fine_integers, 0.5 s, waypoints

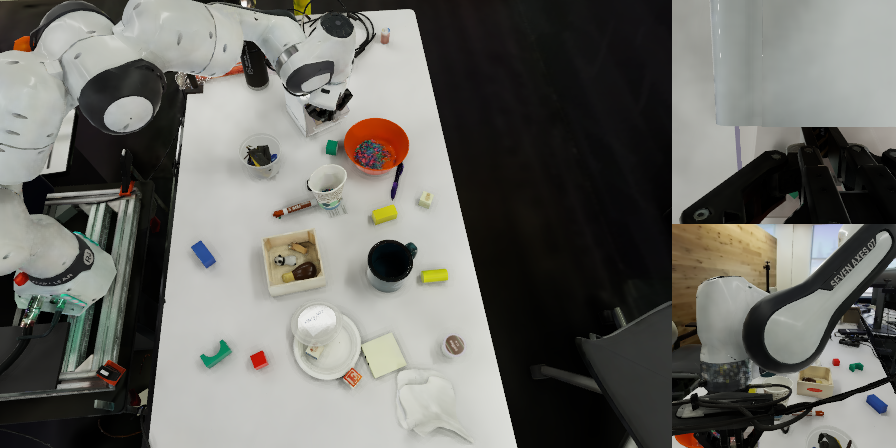R 599 396 78, -8 15 -98, 90 44 -1, 14. Camera 565 -399 999, 3 45 -89, 100 -8 -1
59904,39576,7761,-15845,-25335,-1308,1413

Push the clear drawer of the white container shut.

59904,39576,7761,-15855,-25350,-1310,2913
